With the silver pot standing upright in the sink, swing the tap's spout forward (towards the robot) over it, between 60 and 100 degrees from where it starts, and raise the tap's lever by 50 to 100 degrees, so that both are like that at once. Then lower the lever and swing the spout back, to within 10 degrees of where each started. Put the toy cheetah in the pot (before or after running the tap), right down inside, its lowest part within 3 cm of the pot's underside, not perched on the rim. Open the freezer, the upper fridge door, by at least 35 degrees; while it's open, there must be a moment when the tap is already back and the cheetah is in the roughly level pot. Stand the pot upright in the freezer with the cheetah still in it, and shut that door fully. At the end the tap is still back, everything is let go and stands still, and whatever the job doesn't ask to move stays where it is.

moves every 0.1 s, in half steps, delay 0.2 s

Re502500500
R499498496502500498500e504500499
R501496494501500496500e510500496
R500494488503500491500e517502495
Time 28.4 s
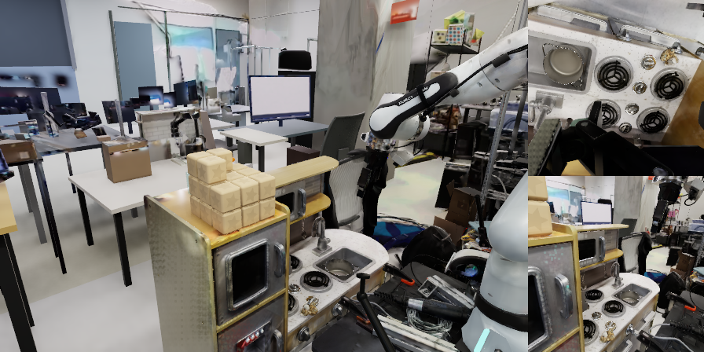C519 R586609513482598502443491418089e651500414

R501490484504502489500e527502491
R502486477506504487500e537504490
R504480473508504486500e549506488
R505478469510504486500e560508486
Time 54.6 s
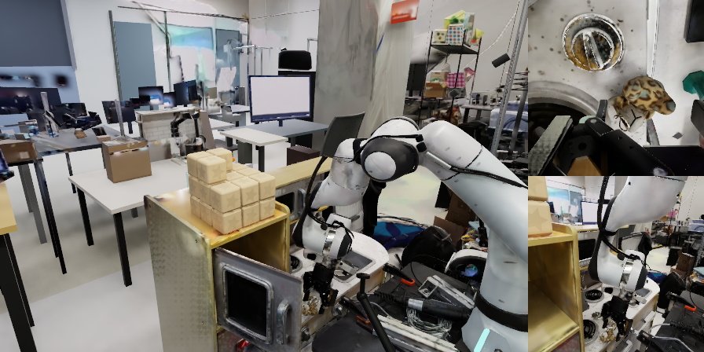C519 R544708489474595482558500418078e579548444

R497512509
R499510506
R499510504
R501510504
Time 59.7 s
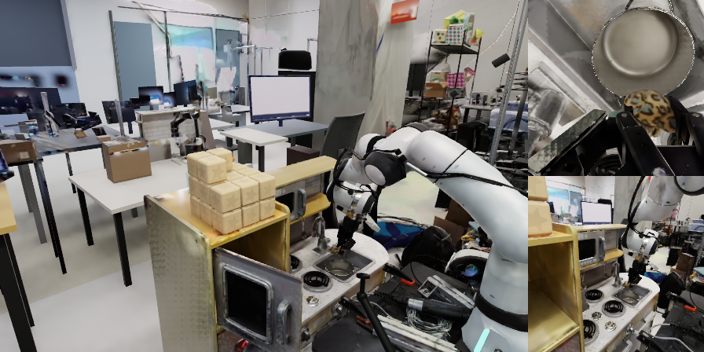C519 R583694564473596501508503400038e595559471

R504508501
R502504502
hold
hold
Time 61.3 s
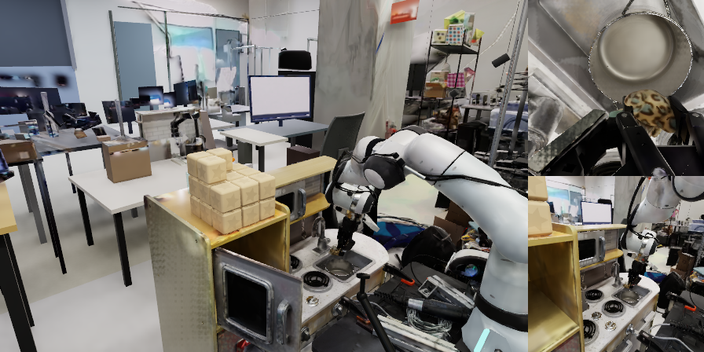C519 R584697564476597498508499400037e595563472

R500614512
R497608519507502503490
R495590521509502503490
R492576524509500505490
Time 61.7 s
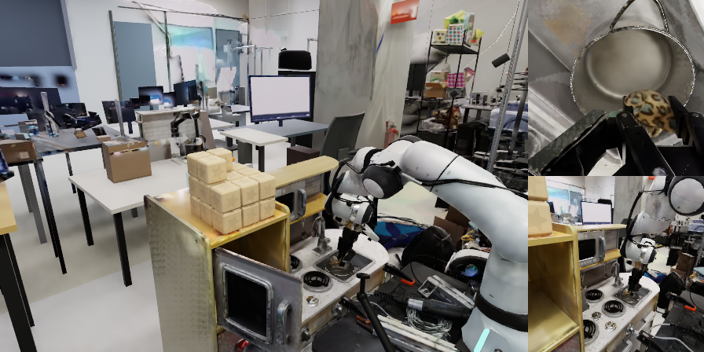C519 R585709561477597495508497400037e595570474

R492556524509500505490
R492540522507500505490
R494526521507500505527
R493518519507502505527
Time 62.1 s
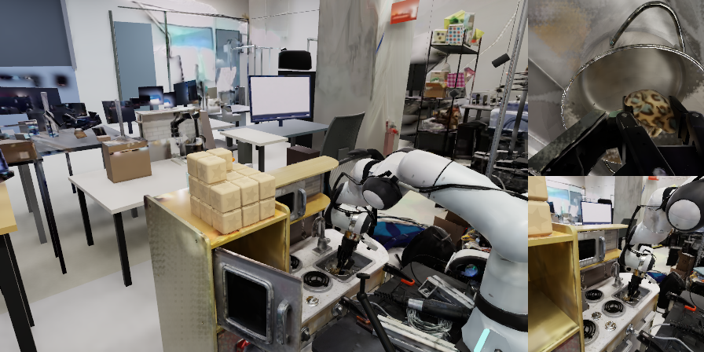C519 R585720562478597495508497400037e596578476

R492514515507502505527
R494512513507502505519
R494512511507502505509
R496514511507502505500
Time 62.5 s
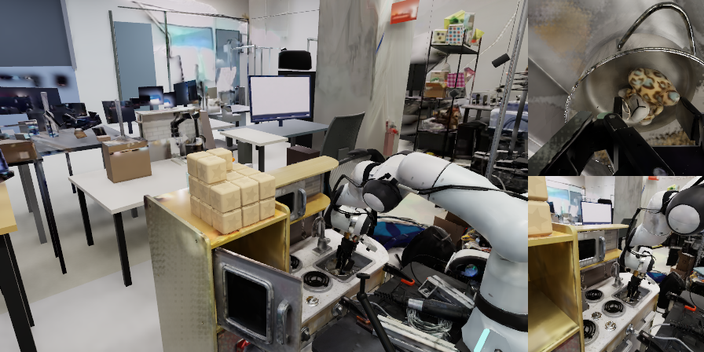C519 R585720563478597496508498400059e597580476

R497512509505500503500
R499510506
R501504504
hold
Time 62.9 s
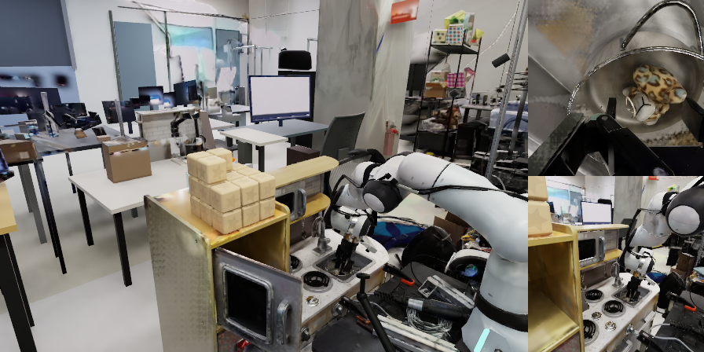C519 R584722564476597498507500400064e597581477

hold
hold
hold
hold
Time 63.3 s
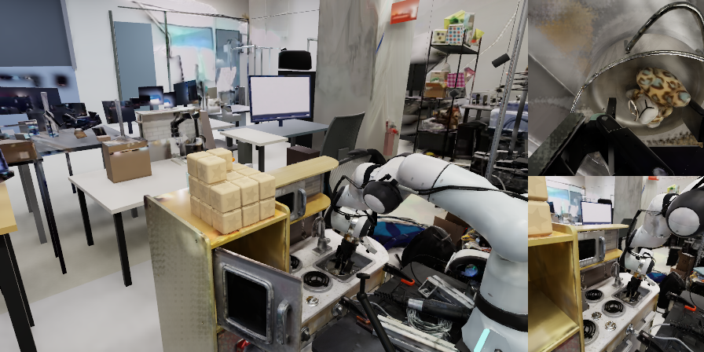C519 R584722564476597499508501400064e597580477

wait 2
R503458493
R505416491
R506374487500504502500
R506346479500506502500
R490340465502520512492
R474348454504532522492
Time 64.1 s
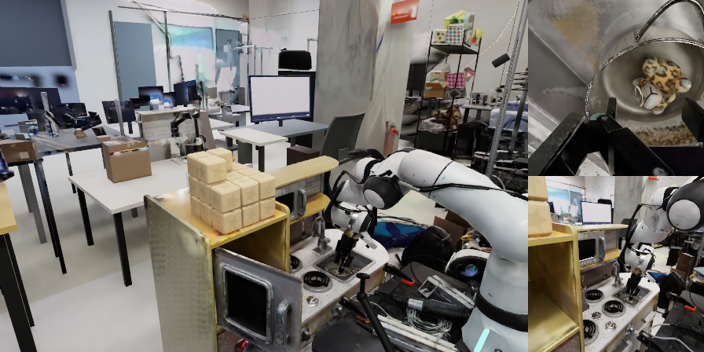C519 R584712568475597502506504400064e597573475

R463376450505544530488
R461402450507550531494
R457422452507552531489
R456434457509552531494
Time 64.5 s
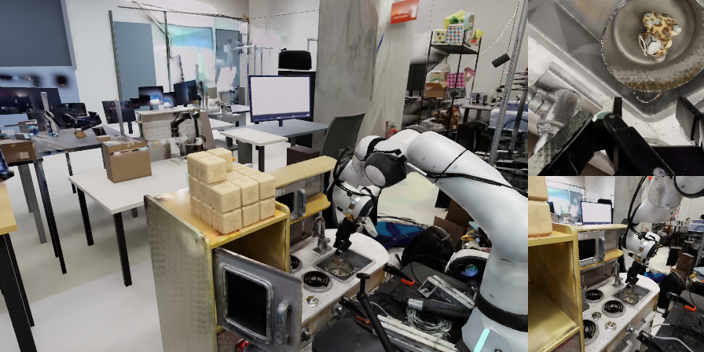C519 R579694567465593511490507401052e596559472

R458442469510552533492
R460446478512550533500
R466456492512550533495
R470466505512550533500
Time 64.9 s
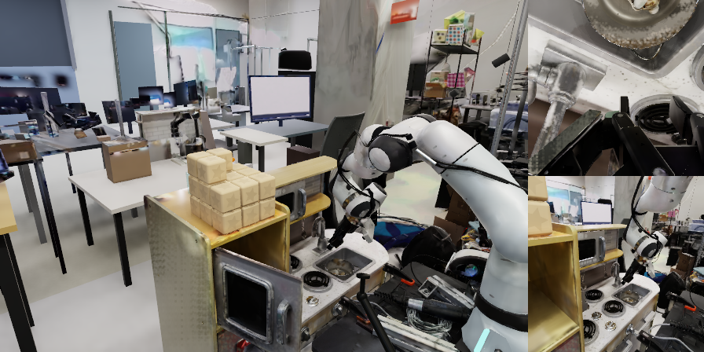C519 R570686565454583530459509409040e597549468

R472476517512550533500
R474486527514552532500
R472492539513546528500
R466498548512542524500
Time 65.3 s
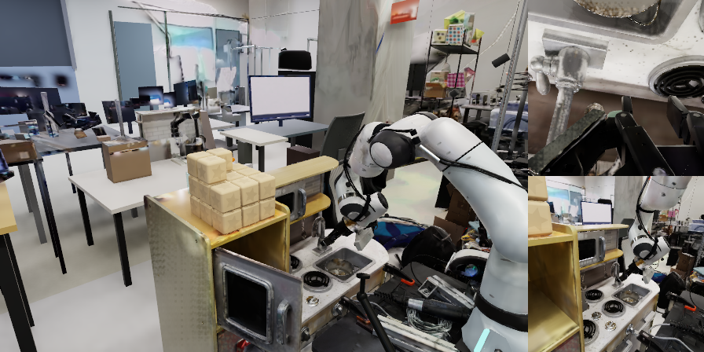C519 R565683566450574546437506422039e597548467

R460502553509526517500
R459504556506514509500
R466504552
R472502549
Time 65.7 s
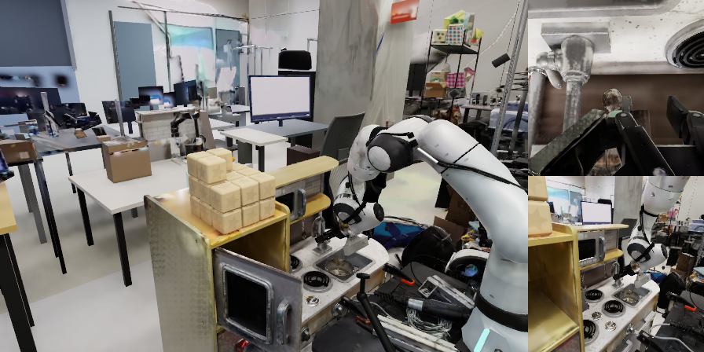C519 R561682571452565559422500437039e595550467

R480502538
R485502529
R491504520
R496502515
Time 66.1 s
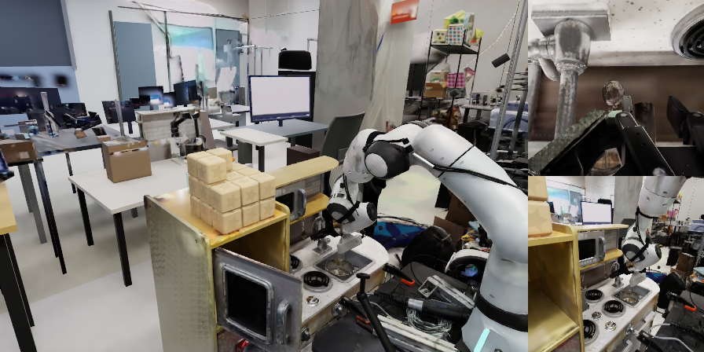C519 R557682577453563561422501438039e594555468

R498502513
R500502510
R500500510
R501500508
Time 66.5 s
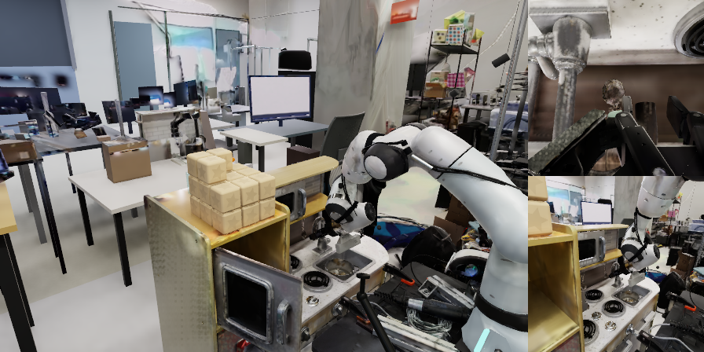C519 R556683578453563561421501438039e593556468

R501500508
R501500506
hold
hold
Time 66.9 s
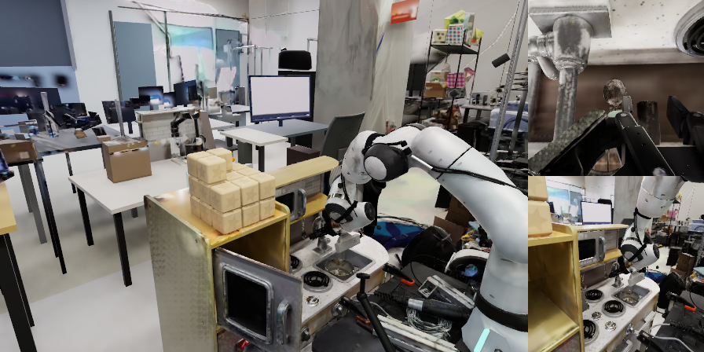C519 R556683578453564561421500439039e593556469

hold
hold
hold
R500500498500498500462
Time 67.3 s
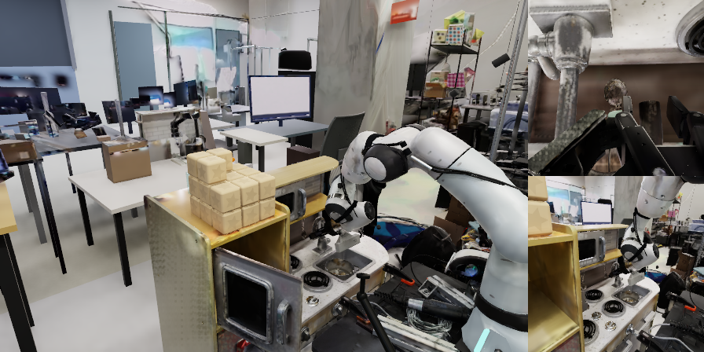C519 R556683579453564561421500439039e593557469

R500500498500498500462
R500500498500500500465
R500500498500500500475
R502500500500500500480
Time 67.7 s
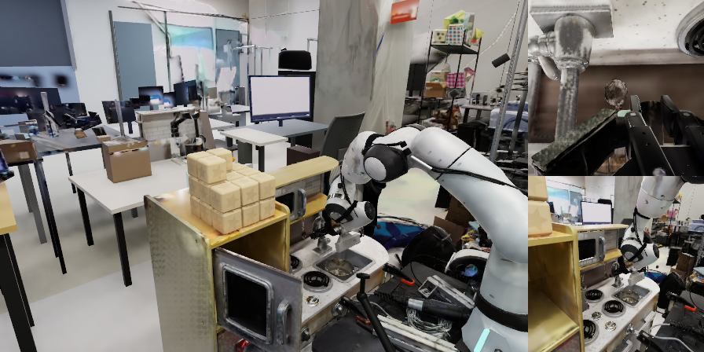C519 R556683579453564561421500438023e593557469

R502500500500500500480
R502500500500500500480
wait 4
R511500492500484500490
R518500487500470500490
R528500483498456500490
R535500480498450502490
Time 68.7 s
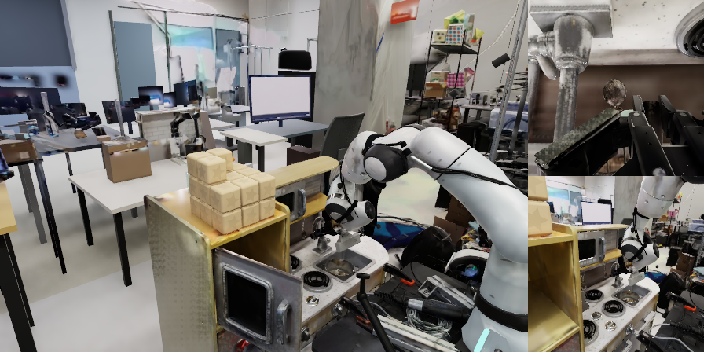C519 R556683578450565558425501434020e595556469

R539500479499448504490
R543500480499448504490
R544498482499448504490
R544498486496450503490
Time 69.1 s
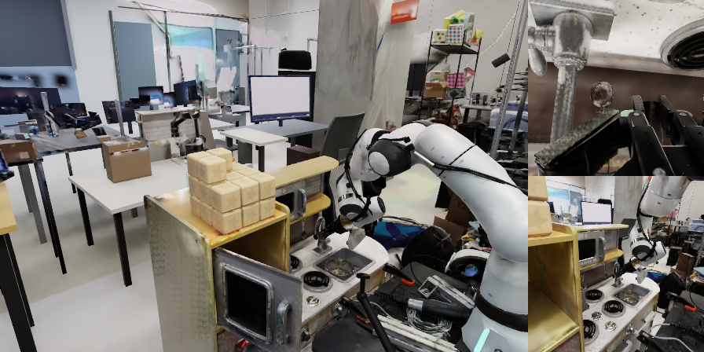C519 R560683576437565542445500417020e600554473

R545498488496450503490
R543500493496452503490
R542500495496450503490
R540500497496450503490
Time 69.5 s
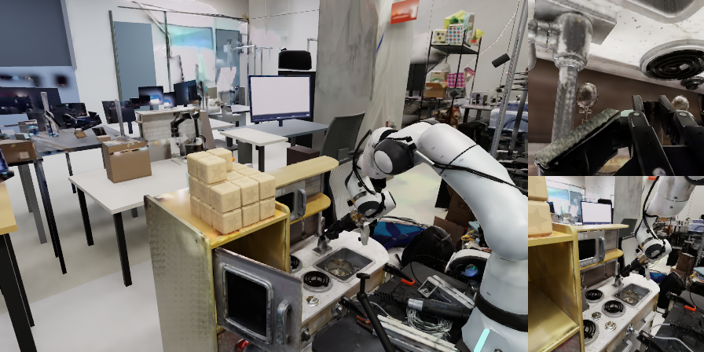C519 R565682574428565525467499406020e605555477

R541500501496450503490
R539500501496448503490
R529500501496462503490
R525500504497464505490
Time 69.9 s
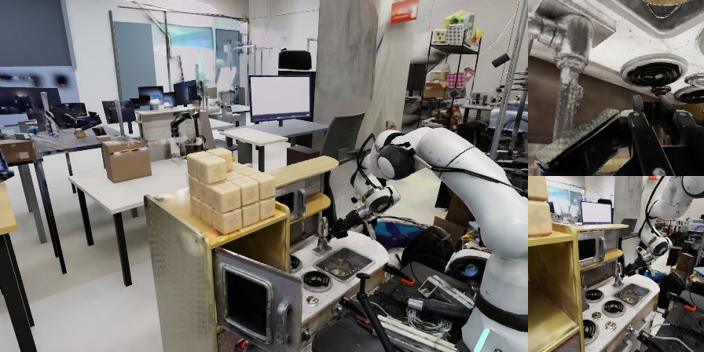C519 R572682574425566503495498400020e611561482

R523500504497466505490
R523500504496466503490
R517500503496474503490
R517500503496476503490
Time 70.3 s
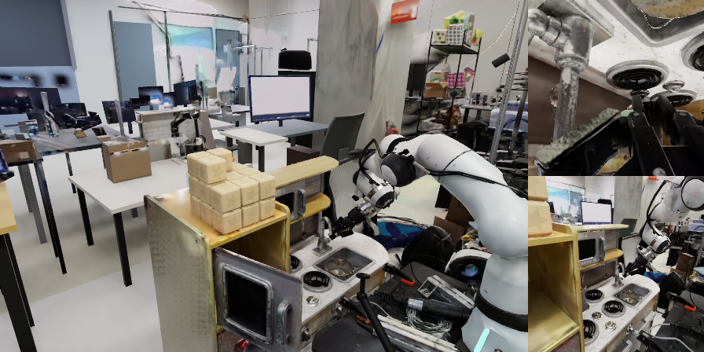C519 R575682575425566490511498401020e615567485

R517500505496474503490
R519500507496470503490
R519500505497472505490
R513500504497480505490
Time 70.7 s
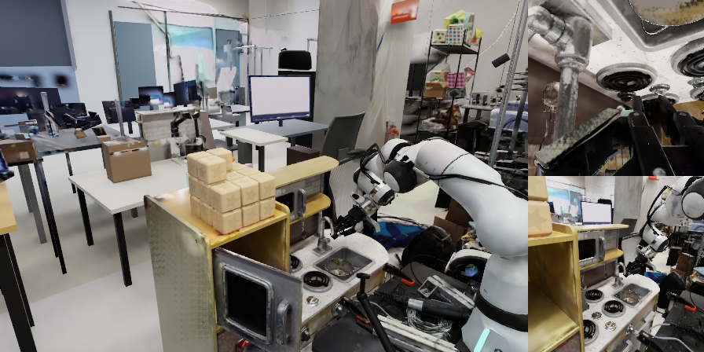C519 R577682575427566481522497403020e619573487

R509500503497488505490
R506500499496492503490
R504500499496494503490
hold
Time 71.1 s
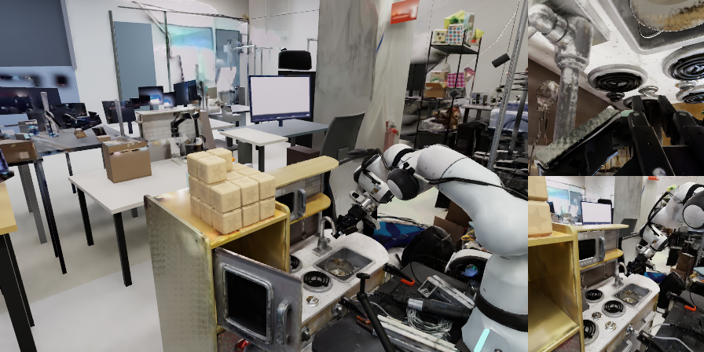C519 R579682576428565476530497405020e622578489

hold
hold
hold
hold
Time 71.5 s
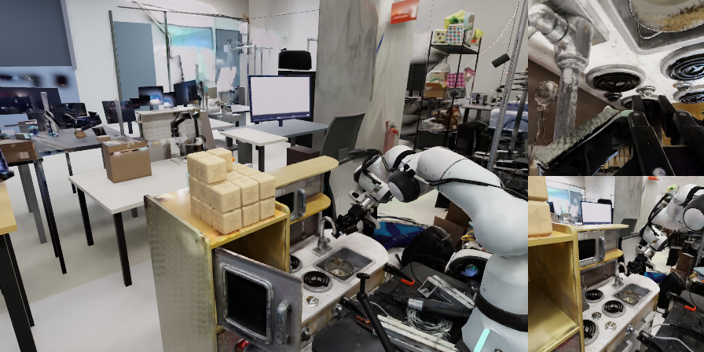C519 R579682576428565474531496405020e623580489

hold
hold
hold
hold
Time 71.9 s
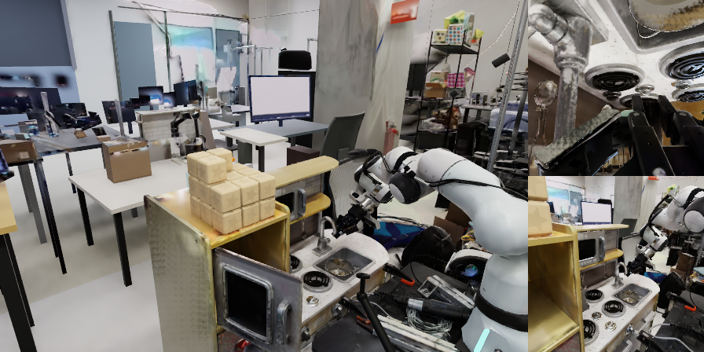C519 R579682576428564473532496405020e624581489

R500500498500502500514
R502500498500502500514
R502500498500502500514
R498496500502500502507
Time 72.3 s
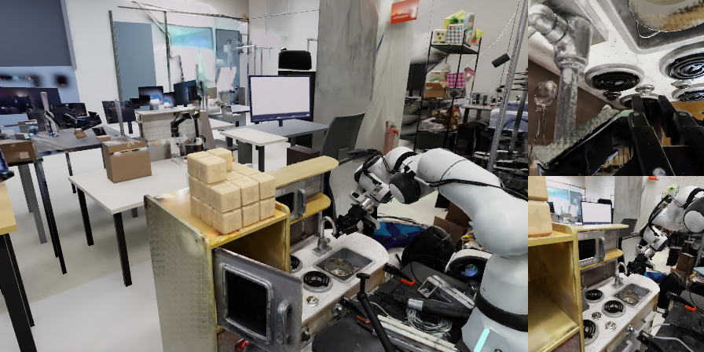C519 R579682576429565473531495405027e624581489

R518492513503506504500
R543488525505512503500
R553496550505524503500
R555506570506536501500
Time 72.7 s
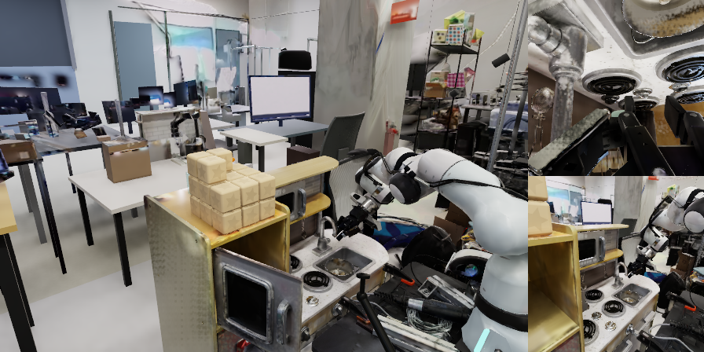C519 R582683576429565473530494405034e625581490

R531516588508546501500
R506526596508552501500
R489534599508552499500
R480540599506554499500
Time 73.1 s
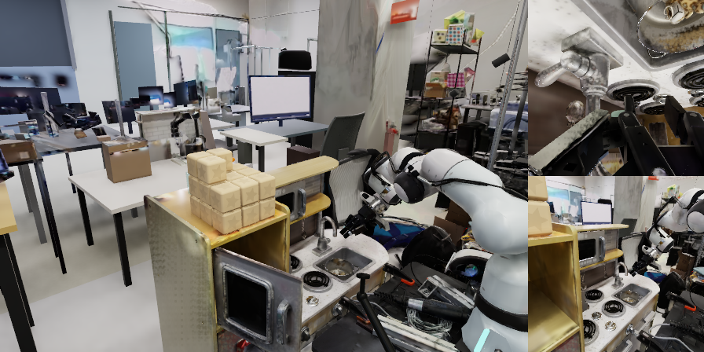C519 R590685584426565486515495401034e628582490

R481538601506554499500
R483536600506554499500
R478530583498550502500
R473524566491548508500
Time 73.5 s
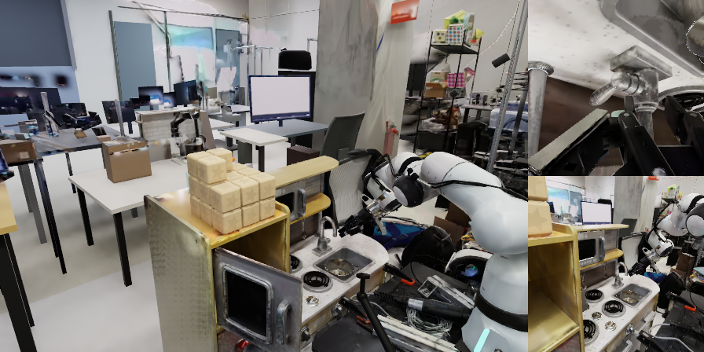C519 R590691596425566506489497401034e628585490

R465518546484546513500
R464512537480544516500
R462508527478544516500
R463506521477542518500
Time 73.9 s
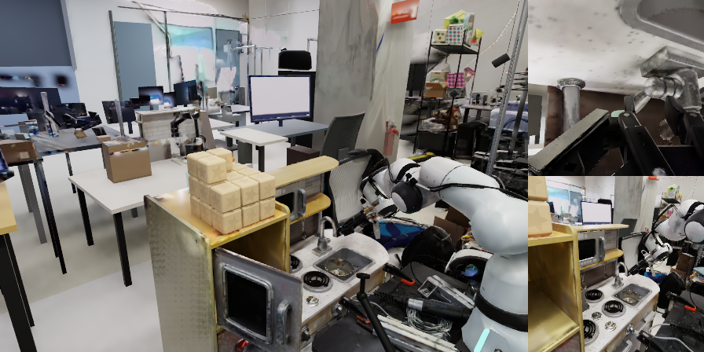C519 R587695603426565519467489406034e627590490

R462506517477542518500
R464506512475542519500
R461512511476538516500
R459516511480532514500
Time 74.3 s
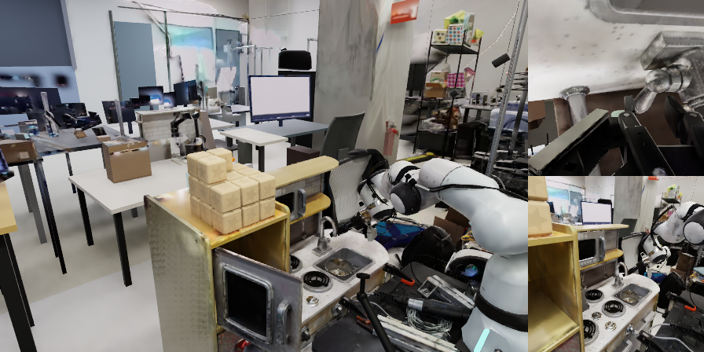C519 R581696605424560526450471418034e626592489

R469514511487524508500
R472516515494516503500
R475514520500510500500
R476514524502508500500
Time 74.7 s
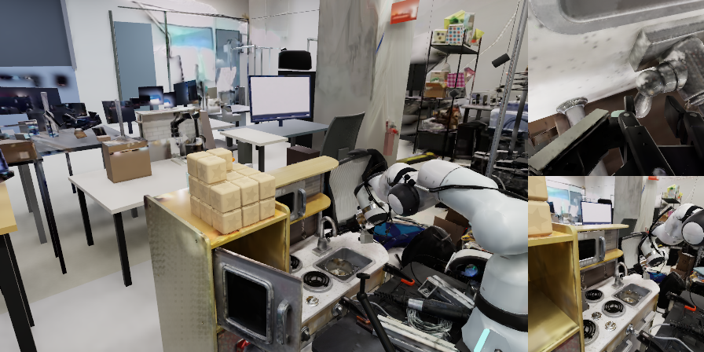C519 R577698605424558528443461427034e624593489

R481510521504506499500
R481512521504506499500
R481512519
R481514519
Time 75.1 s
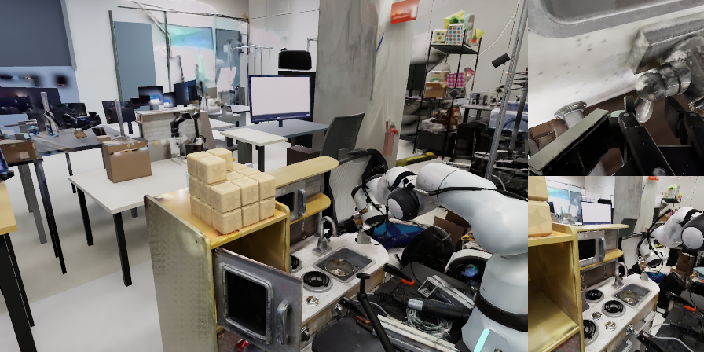C519 R574699606424558529442460429034e624597488

R481514519
R483512519
R489508518
R494506515
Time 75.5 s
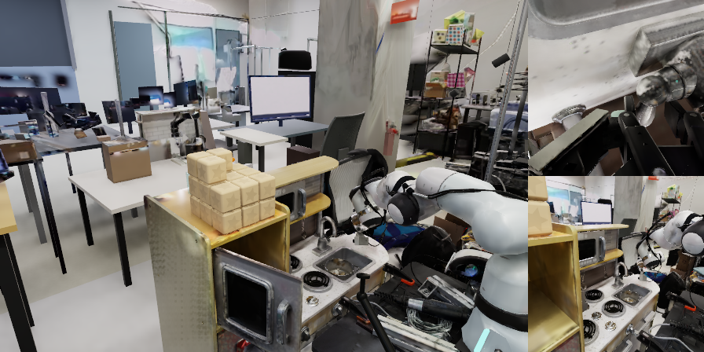C519 R572701607424558530442460429034e624600487

R498502514
R500502514
R500500512
R497502509
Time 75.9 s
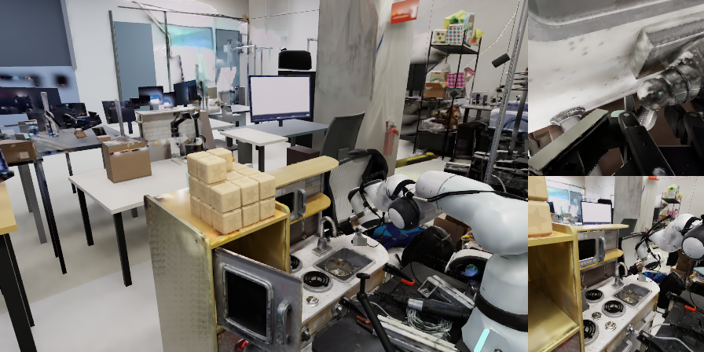C519 R572702607424558530441460430034e625604486

R497502505
R496502503
hold
hold
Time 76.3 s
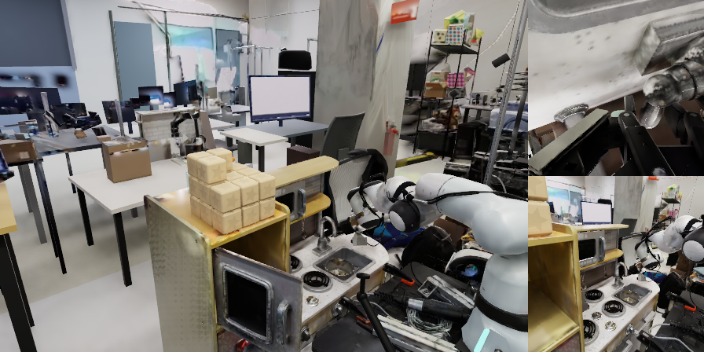C519 R572702609425558531441461429034e625605486

hold
hold
hold
R497498496500500500490
